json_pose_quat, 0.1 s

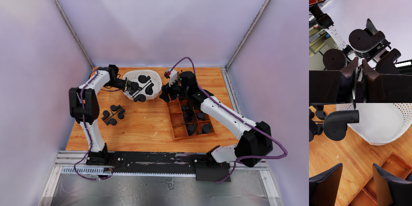R 329 -34 220, 52 71 -47, 78 -62 -9, 54. L 353 106 229, -6 -95 -31, 83 -22 51, 4. Camera -110 -2 853, 51 3 -86, 2 -100 -2
{"right": {"position": [0.329, -0.034, 0.220], "rotation": [0.257, -0.784, -0.350, -0.444], "gripper": 0.054}, "left": {"position": [0.353, 0.106, 0.229], "rotation": [0.507, 0.722, 0.364, -0.300], "gripper": 0.004}}

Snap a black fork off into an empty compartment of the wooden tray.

{"right": {"position": [0.309, -0.018, 0.231], "rotation": [0.263, -0.773, -0.342, -0.466]}, "left": {"position": [0.354, 0.108, 0.244], "rotation": [0.517, 0.672, 0.391, -0.358], "gripper": 0.000}}
